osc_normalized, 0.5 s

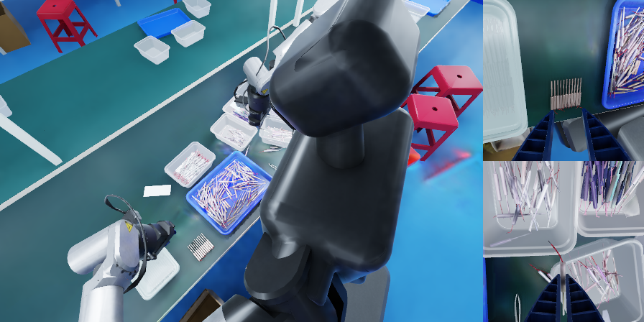R 274 -352 114, 0 -10 -100, -11 -99 10, 5. L 335 213 151, -6 -32 -94, -20 -92 33, 29. Camera 62 257 917, 22 -45 -86, -90 -44 0

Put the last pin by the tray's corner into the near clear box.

[-0.289, -0.229, -0.073, 0.027, -0.004, 0.099, 1.00, 0.000, 0.000, 0.000, 0.000, 0.000, 0.000, 0.42]
